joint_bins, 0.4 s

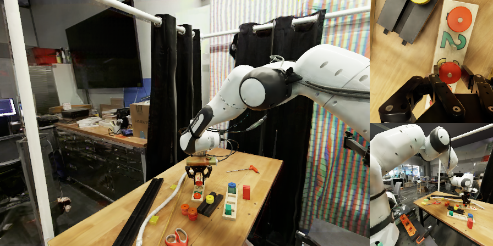R joints -2 53 -11 -87 13 140 27, 692 -130 43, 0 0 -100, 71 71 0, 36. Camera 108 480 561, 72 -65 -22, -68 -73 -5

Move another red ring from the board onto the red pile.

142 108 128 99 125 136 135 62
